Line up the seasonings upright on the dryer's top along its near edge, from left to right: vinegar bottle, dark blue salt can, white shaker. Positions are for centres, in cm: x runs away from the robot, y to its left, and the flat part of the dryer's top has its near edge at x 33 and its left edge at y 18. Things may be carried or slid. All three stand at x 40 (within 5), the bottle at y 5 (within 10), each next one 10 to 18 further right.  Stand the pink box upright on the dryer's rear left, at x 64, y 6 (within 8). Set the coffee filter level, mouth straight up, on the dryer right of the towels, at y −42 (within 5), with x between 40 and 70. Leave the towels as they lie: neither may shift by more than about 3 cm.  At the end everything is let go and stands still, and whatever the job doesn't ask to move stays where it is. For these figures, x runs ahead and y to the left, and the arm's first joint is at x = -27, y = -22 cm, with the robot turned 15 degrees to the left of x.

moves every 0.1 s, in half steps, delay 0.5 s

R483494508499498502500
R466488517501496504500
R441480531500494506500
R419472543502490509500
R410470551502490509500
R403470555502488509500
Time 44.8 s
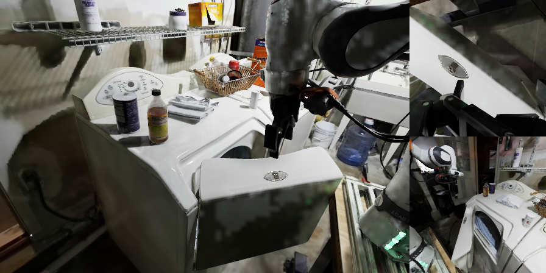C531 R557584368521598503439516422083e655480344

R400470556500488508500
R398470557500488508500
R419476547500490506500
R419476547502490507500
R415474548502490507500
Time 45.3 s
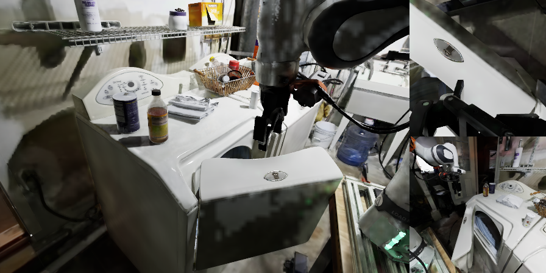C531 R548581372516599505441513420083e650480346

R407468554503488509500
R422474546502490507500
R419474547502490507500
R416474550502490509500
R407468554502488509500
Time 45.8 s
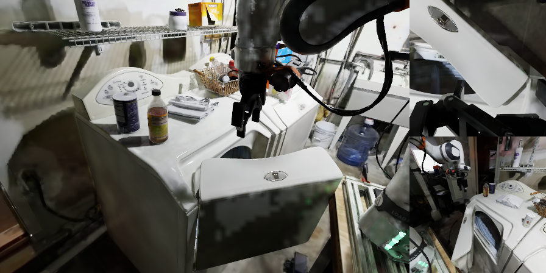C531 R534576379511599505445510417083e641479351

R424474546502490507500
R419474549502490507500
R414474550502490507500
R407468554503488509500
R424474546502490507500
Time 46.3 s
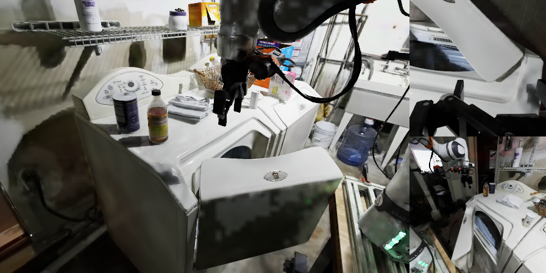C531 R521572385505600506448508415083e633480355

R421474548502490507500
R416472550502490507500
R407468554503488509500
R424472546502490507500
R423474548502490507500
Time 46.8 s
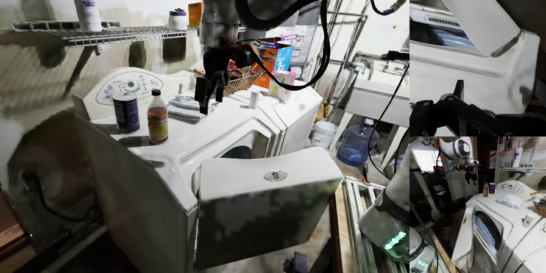C531 R508568392500600506452505412083e624483360

R420472552503490505500
R411466555502490507500
R428472546503490505500
R426472547503490505500
R423472550503490505500
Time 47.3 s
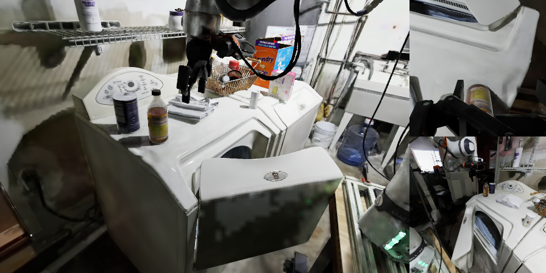C531 R495564398493600506456503410083e616486365

R416466552503490505500
R428472546503490505500
R431476542503492503500
R437478536503492503500
R443478531503492503500
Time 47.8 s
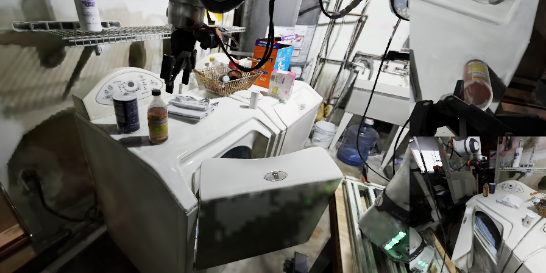C531 R483560404488599506460501408083e607491370

R448478528503492503500
R455480526503494503500
R462482522504494501500
R474486517
R477488516
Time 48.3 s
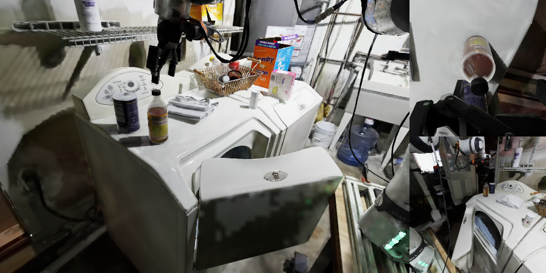C531 R472556411483598506464500407083e599498374

R478488517502496501500
R478486517
R478486518504496501500
R479488515504496501500
R484490512504496499500
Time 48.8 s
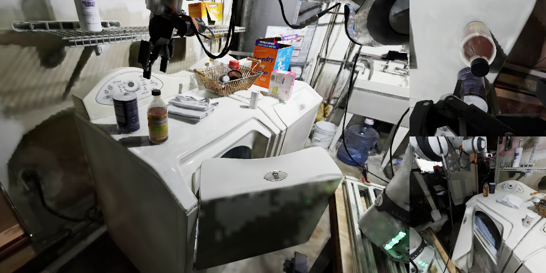C531 R466554413481598506466499406083e593504376

R489492509
R493492508
R495492509
R497492510
R500492508
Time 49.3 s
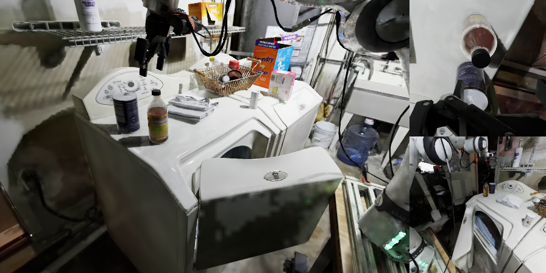C531 R463553415480598505467498406083e590508378

R500494508
R498496506
hold
hold
hold
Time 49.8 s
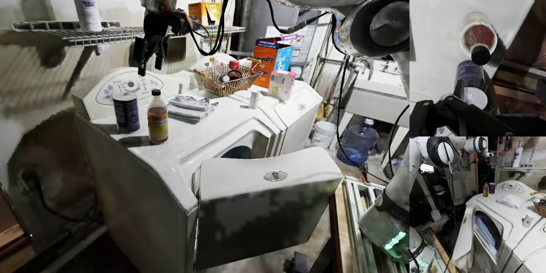C531 R462553415480598506467499405083e588510378

hold
hold
hold
R513512504500500500475
R526524510500500500475
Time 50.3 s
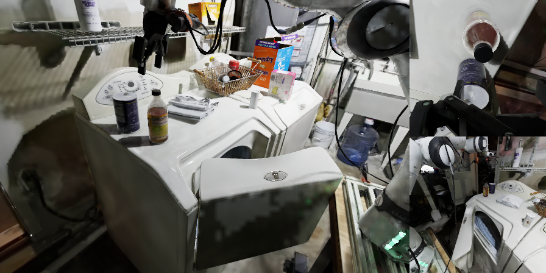C531 R461552416481598507468500405083e587511378

R531546513499500502477
R535558515499500502487
R535556508
R529550500
R523542492
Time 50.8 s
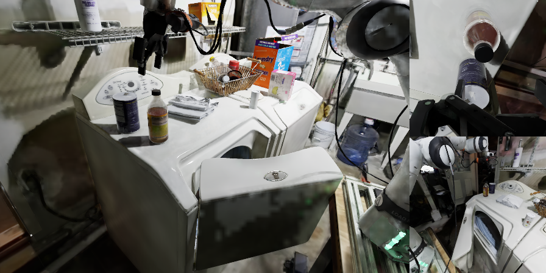C531 R462553416481598507468500405076e587511378

R515534490
R515522490
R513518491
R512516493
R510516495
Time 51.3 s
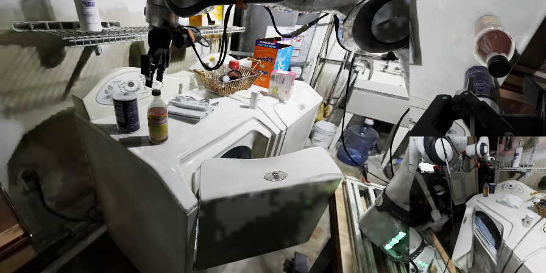C531 R464562420481598508468502405058e590508379

R510514495
R510516495
R507518496
R507514496
R508510494
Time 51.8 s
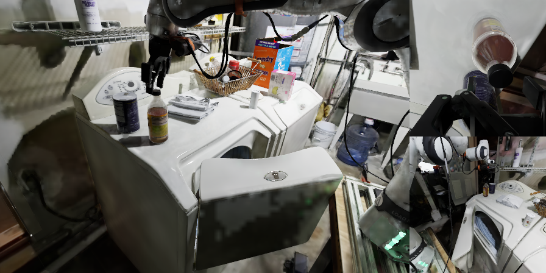C531 R464567420482598508469502405058e590508379

R508506494
R508504494
R508502494
R508502494
R511504493
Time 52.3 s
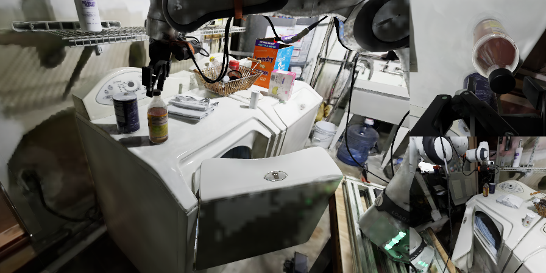C531 R464570420482598508469502405058e591507379

R513506491496500501460
R512508489496500499460
R507508490496500499460
R502506492498500499460
R499502496498500499464
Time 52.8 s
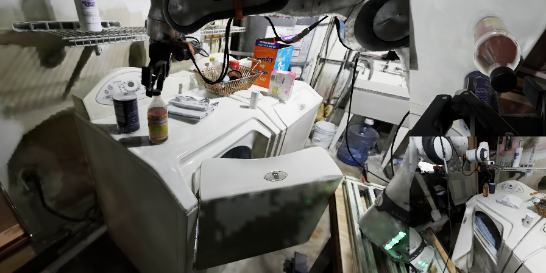C531 R463569420480598508469502405058e591507379

R498502499498500499470
R498502499498500499470
R498502499500500500470
hold
hold
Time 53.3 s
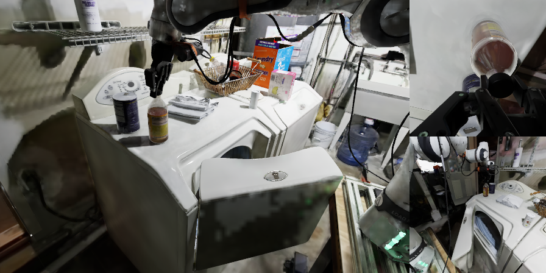C531 R465570419480598507468500405031e593505379

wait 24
R499486502
R499470502
R501454482501498498490
R501438463501496498490
R502438436500492500490
R503438418501490502490
R507440419501490502490
R517444422503492503490
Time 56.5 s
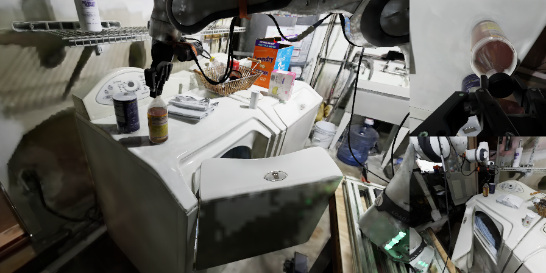C531 R465570419480598506468500405031e593505379

R524448434503494503490
R525450449
R524462469505500506490
R521472485505502506490
R518474497505502506490
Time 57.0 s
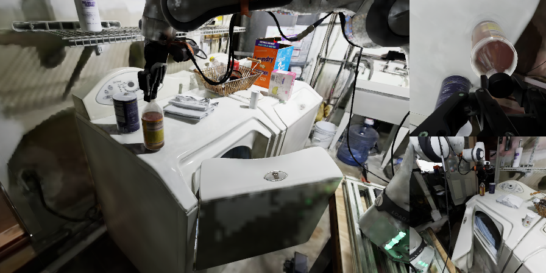C531 R463569406481598504475499403031e592504376

R516474503505504506490
R515478505505504506490
R515478506505504506490
R515484506503504505490
R514490508503504503490
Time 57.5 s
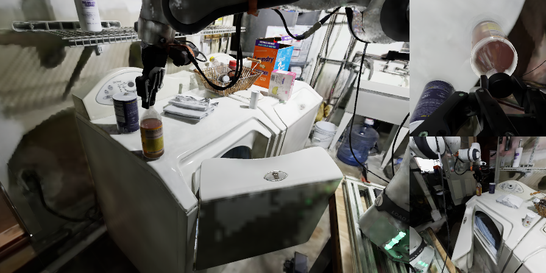C531 R464570397482598502479499402031e594502373

R514494508503504503490
R512500508
R514500508
R514500508
R514500508
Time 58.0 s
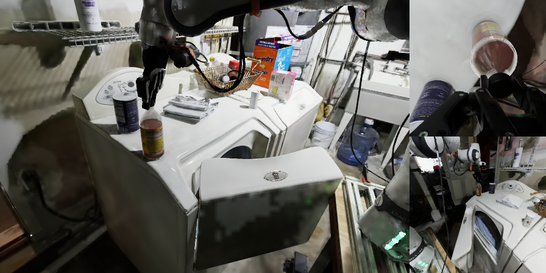C531 R464570396481598503479499402031e595501372

R514500508
R512500508
R512500508
R512500508501504502528
R512500508501504502528
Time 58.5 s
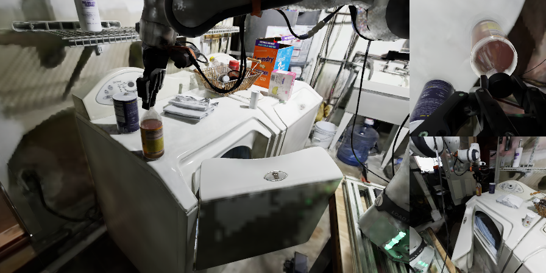C531 R464570396481598503479499402031e595501372

R514500508501504502528
R514496508501504502521
R512488508502504501512
R511482505
R510482501
R506490500
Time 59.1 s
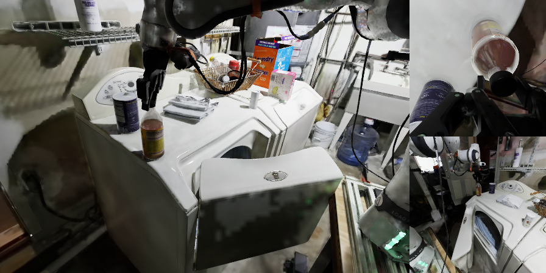C531 R464571396481598503479499402042e595500372

R506498500
R502504501
R502506501
R499504502
hold
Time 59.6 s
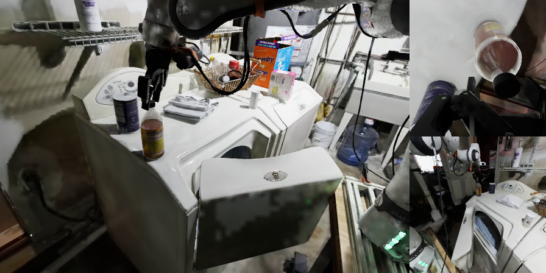C531 R465570397479598504477499403059e597499372

hold
hold
R496500501
R496500501
R494500500
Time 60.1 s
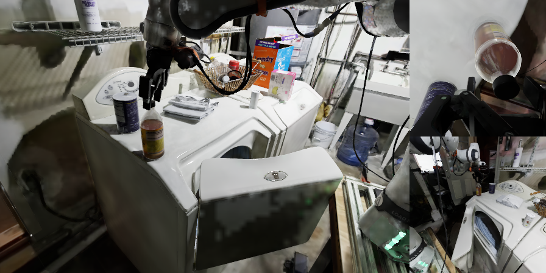C531 R466570397480598505477500403059e597498372

R494498500
R494498500
R494500500
R494500500
R496502499
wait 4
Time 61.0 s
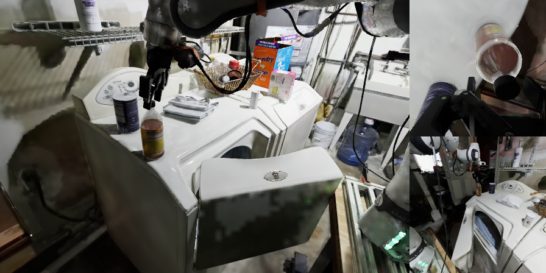C531 R466570397480598505477500403059e597499372

hold
hold
hold
hold
hold
R504482499
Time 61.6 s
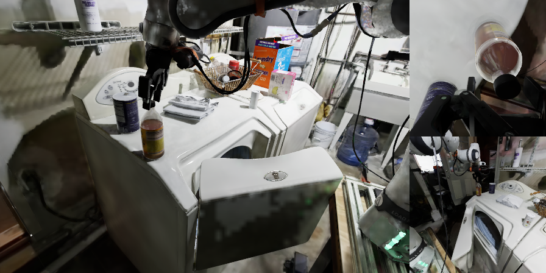C531 R466570397480598504477500403059e597499372

R509464498
R506440514502498509500
R504420530503496518500
R492436556505492526524
R482458576506490535524
R483486566503490532523
R483516566501490534513
R481528563502490536500
R484528556502490534500
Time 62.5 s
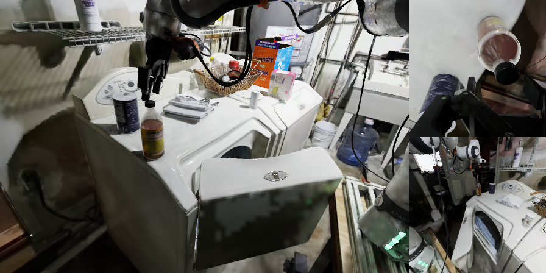C531 R465562400477597506477501403060e598498372

R485536558503490532500
R482542559502490534500
R481544559502490534500
R488534542501492525500
R491532537502494521500
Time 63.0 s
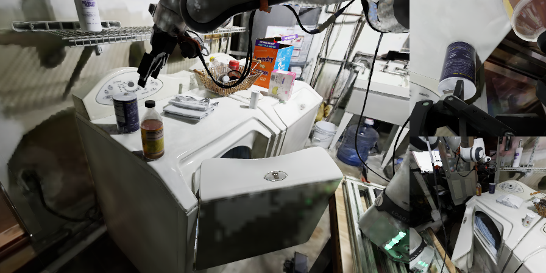C531 R459560414457590509481500402084e601497376

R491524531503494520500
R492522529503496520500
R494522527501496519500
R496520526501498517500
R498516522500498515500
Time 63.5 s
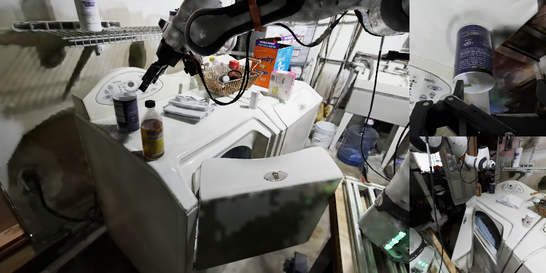C531 R455567425442581508486500401084e601499381

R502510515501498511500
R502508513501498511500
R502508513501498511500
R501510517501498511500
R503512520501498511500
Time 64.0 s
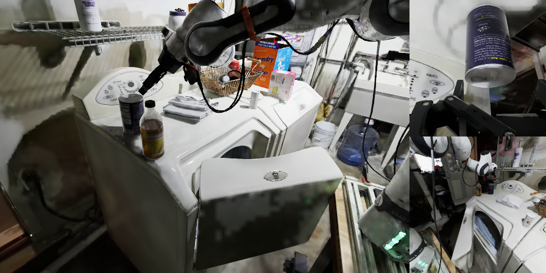C531 R452571430435576508488500401084e600501385

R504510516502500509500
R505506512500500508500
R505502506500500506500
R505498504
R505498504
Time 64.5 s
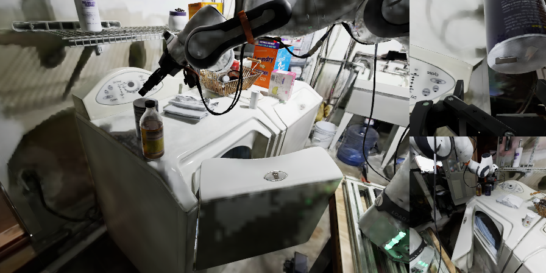C531 R451573432433574507489500401084e600503387

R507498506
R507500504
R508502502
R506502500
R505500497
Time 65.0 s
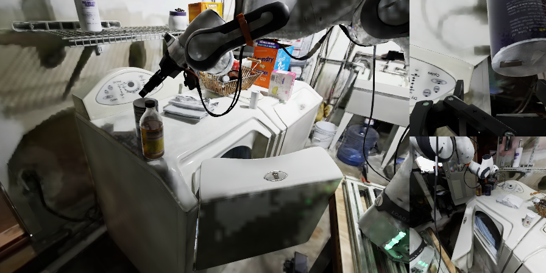C531 R450574433431572507490500401084e599504388

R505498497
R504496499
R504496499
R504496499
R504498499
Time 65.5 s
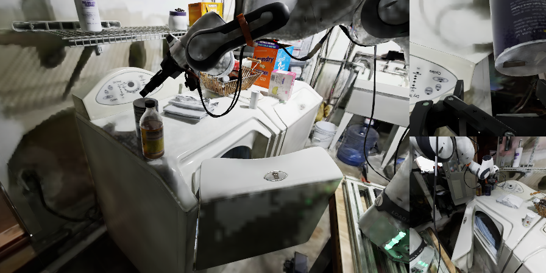C531 R451574434430571507490500401084e600504389

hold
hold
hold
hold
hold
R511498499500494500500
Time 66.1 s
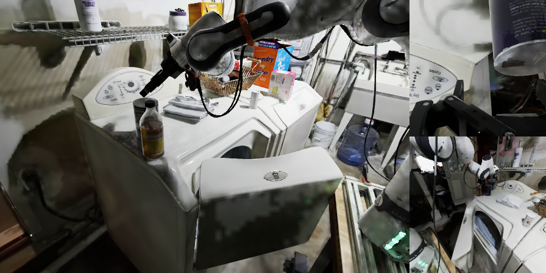C531 R451574434430571507490500401084e600504389

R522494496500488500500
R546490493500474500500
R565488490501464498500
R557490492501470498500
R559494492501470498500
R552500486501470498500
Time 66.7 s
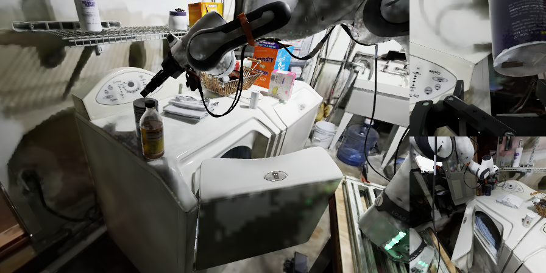C531 R452574433429571506491500400084e601503389

R549502483501470498500
R541500489501474498500
R535498494500478500500
R528498496500482500500
R524496497500484500500
